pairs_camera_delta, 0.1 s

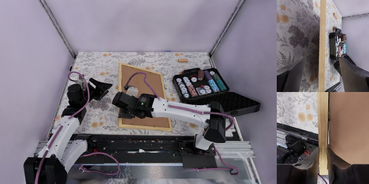R -90 116 721, -42 7 91, 90 17 40, 15. L -175 -23 784, 47 -57 67, 45 -50 -74, 64. Camera 854, -2 -51 -86

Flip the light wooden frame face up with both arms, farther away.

R: position x=-2 y=-1 z=-2 rotation rx=+0.3 ry=-0.6 rz=-0.4 grip=-15 | L: position x=+0 y=+0 z=+0 rotation rx=+0.0 ry=+0.0 rz=-0.1 grip=+1
